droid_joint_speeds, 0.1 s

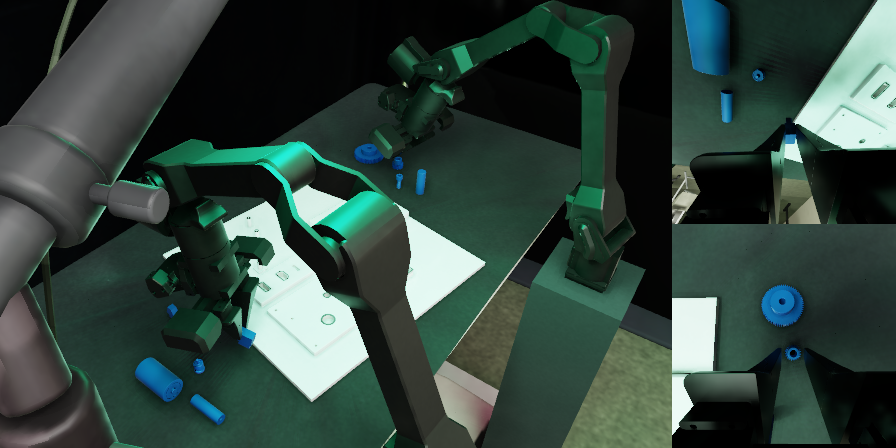R joints -11 106 68 -26 0 0, 419 -331 42, 43 -9 -90, -20 -98 0, 26. L joints -4 115 91 -76 4 -21, 335 212 65, -18 -5 -98, 28 -96 0, 9. Camera -68 533 652, 46 -62 -63, -80 -60 0

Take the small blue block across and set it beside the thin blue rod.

[0.00, 0.00, 0.00, 0.00, 0.00, 0.00, 0.70, 0.12, 0.40, 0.31, -0.28, -0.15, 0.66, 1.00]
